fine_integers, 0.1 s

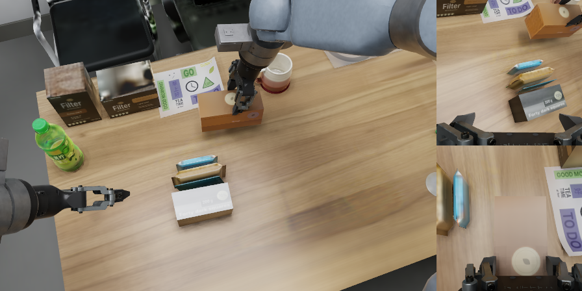R 570 -123 128, 5 22 -97, 99 -14 2, 59. L 387 179 246, 23 -49 -84, -39 -84 38, 103. Camera 119 51 899, 41 -13 -90, -30 -96 0
57018,-12292,12842,-22534,-19706,-2798,5885,38680,17934,24621,25974,-4622,4534,10302

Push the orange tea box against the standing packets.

57243,-10286,12263,-22450,-19876,-2877,4526,38678,17942,24620,25971,-4630,4558,10298
